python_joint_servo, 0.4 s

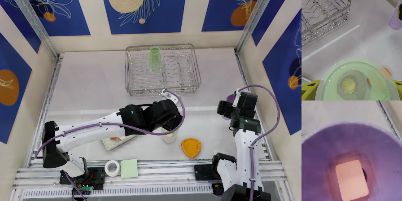R joints -17 47 39 -38 1 1, 247 -384 165, 66 -21 -72, -31 -95 0, 80. L joints -73 92 87 -42 -22 -28, 187 -93 256, 54 -49 -69, -61 -79 8, 66. Camera -169 -18 968, 50 0 -86, -2 -100 -2
right.servo_j([-0.297, 0.814, 0.679, -0.664, 0.012, 0.020])
right.gripper.move(0.080)
left.servo_j([-1.282, 1.614, 1.526, -0.739, -0.387, -0.488])
left.gripper.move(0.066)

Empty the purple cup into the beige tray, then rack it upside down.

right.servo_j([-0.304, 0.812, 0.678, -0.653, -0.001, 0.015])
right.gripper.move(0.039)
left.servo_j([-1.283, 1.615, 1.527, -0.740, -0.387, -0.488])
left.gripper.move(0.026)
